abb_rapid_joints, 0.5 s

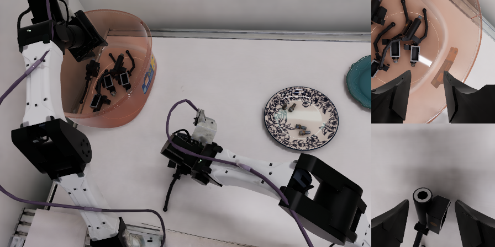R joints 63 127 90 -23 18 72, 253 159 43, 50 29 -82, -13 -91 -40, 65. L joints 13 125 130 -54 9 -21, 538 414 239, 66 4 -75, 41 -85 32, 45. Camera 2 3 876, 40 18 -90, 7 -98 -16
T_ROB_R: MoveAbsJ [63.3,126.7,90.0,-22.7,18.3,72.3], vmax, fine, tool0;
T_ROB_R: g_MoveTo 64.5;
T_ROB_L: MoveAbsJ [12.8,125.4,130.2,-53.6,8.9,-20.6], vmax, fine, tool0;
T_ROB_L: g_MoveTo 44.9;

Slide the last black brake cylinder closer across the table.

T_ROB_R: g_MoveTo 65.0;
T_ROB_L: MoveAbsJ [11.5,125.0,134.8,-74.0,16.5,-41.2], vmax, fine, tool0;
T_ROB_L: g_MoveTo 45.5;
